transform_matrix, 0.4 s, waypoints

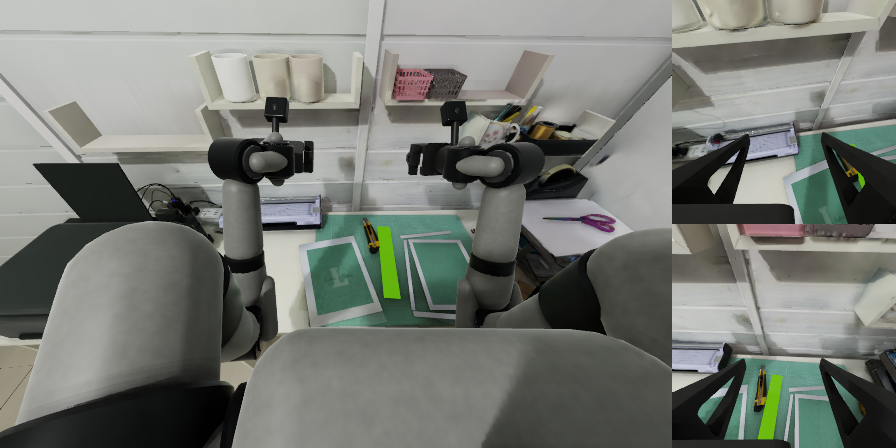R 557 -172 355, 90 8 -42, 9 -100 1, 90. L 557 171 358, 90 -8 -42, -9 -100 0, 89. Base. Camera 64 59 615, 70 -1 -72, 0 -100 1
right matrix: 0.420 0.090 0.903 0.557 0.044 -0.996 0.079 -0.172 0.906 0.007 -0.423 0.355; gripper: 0.090
left matrix: 0.419 -0.086 0.904 0.557 -0.039 -0.996 -0.077 0.171 0.907 -0.003 -0.421 0.358; gripper: 0.089
base: 0.000 0.000 0.000

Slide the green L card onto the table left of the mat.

right matrix: 0.441 0.094 0.893 0.555 0.046 -0.996 0.083 -0.185 0.896 0.004 -0.443 0.344; gripper: 0.089
left matrix: 0.454 -0.119 0.883 0.552 -0.075 -0.993 -0.096 0.168 0.888 -0.023 -0.459 0.347; gripper: 0.084
base: 0.001 0.001 0.000
